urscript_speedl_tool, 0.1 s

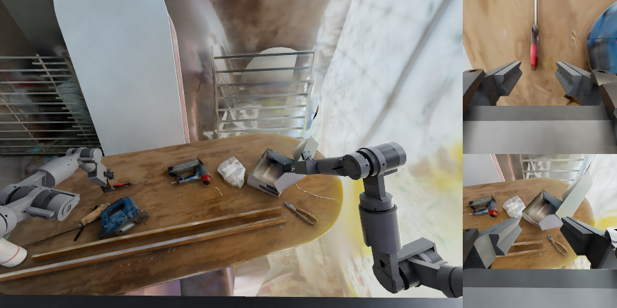R 244 591 502, -6 76 64, 100 0 9, 62. L -654 896 643, -9 95 29, 27 30 -91, 55. Base. Camera 981, 0 72 70, 100 0 0

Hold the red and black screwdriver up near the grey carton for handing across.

speedl(in_tool([0.018, -0.008, 0.014, 0.02, 0.08, 0.01]), a=5) # right
rq_move(36) # right
speedl(in_tool([0.003, -0.037, 0.012, -0.01, 0.03, -0.02]), a=5) # left
rq_move(61) # left
set_base([0.000, 0.000, -0.01])
